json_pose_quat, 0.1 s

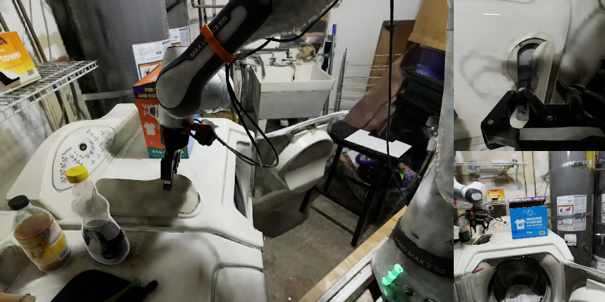R 472 368 88, -6 26 -96, -82 54 20, 51. Camera -36 505 505, 71 -45 -54, -55 -83 -2
{"arm": {"position": [0.472, 0.368, 0.088], "rotation": [0.037, -0.459, 0.878, 0.131], "gripper": 0.051}}

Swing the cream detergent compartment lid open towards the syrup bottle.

{"arm": {"position": [0.424, 0.378, 0.101], "rotation": [0.073, -0.450, 0.888, 0.056], "gripper": 0.050}}
